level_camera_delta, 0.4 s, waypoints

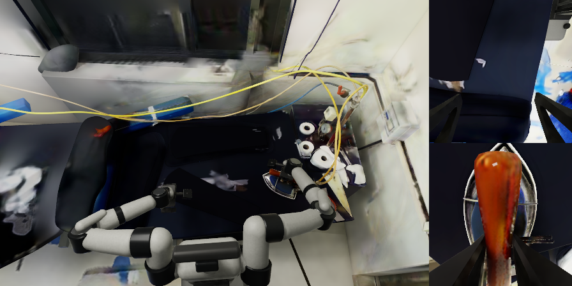R 348 1286 543, -1 100 -3, 37 3 93, 32. L -240 1207 381, 0 100 -2, 8 -2 -100, 89. Camera 1386, -2 86 51, 100 2 0

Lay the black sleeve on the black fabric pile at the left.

R502499505503499499524 L500500500500500500499
